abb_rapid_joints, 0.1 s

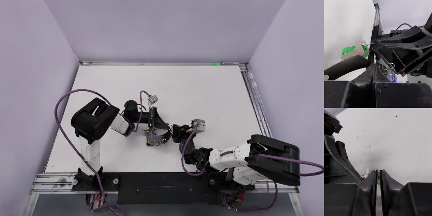R joints 68 83 17 48 58 47, 235 -61 115, 97 16 -16, 6 -86 -51, 3. L joints -30 117 38 71 63 -67, 237 -15 107, -4 -100 -7, -28 -6 96, 1. Camera -110 11 854, 52 0 -86, 0 -100 0
T_ROB_R: MoveAbsJ [68.0,83.4,17.3,47.6,57.6,46.7], vmax, fine, tool0;
T_ROB_R: g_MoveTo 3.2;
T_ROB_L: MoveAbsJ [-29.5,117.1,37.9,71.5,63.0,-67.2], vmax, fine, tool0;
T_ROB_L: g_MoveTo 1.3;

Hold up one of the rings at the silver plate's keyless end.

T_ROB_R: MoveAbsJ [68.0,83.4,17.3,47.6,57.5,46.7], vmax, fine, tool0;
T_ROB_R: g_MoveTo 0.0;
T_ROB_L: MoveAbsJ [-29.6,117.1,37.7,71.1,62.4,-67.2], vmax, fine, tool0;
T_ROB_L: g_MoveTo 0.0;
